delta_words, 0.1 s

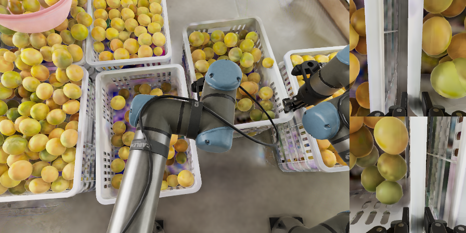R 440 687 240, 1 100 -8, 99 0 16, 21. L 112 676 176, 2 100 -9, 99 0 17, 21. Camera 958, 1 96 29, 100 -1 0

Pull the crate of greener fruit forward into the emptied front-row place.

R right 2 up 1 near 16 tipnear 1 L down 1 near 5 tipnear 1 cw 1 close 1
